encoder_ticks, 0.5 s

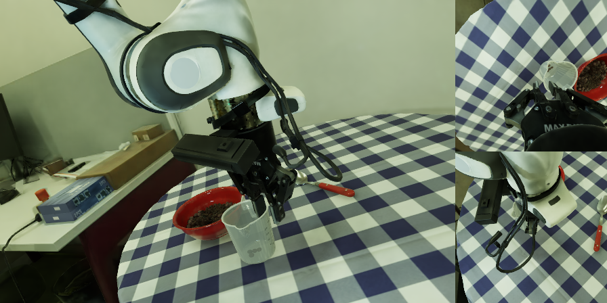R joints -14 25 2 -133 12 159 -13, 508 -96 78, 2 10 -99, 17 98 10, 32. Camera 149 -384 348, 70 65 -30, 56 -76 -32
1888,2334,2072,532,2179,3852,1902,32

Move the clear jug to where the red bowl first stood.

1887,2328,2072,528,2179,3850,1901,32
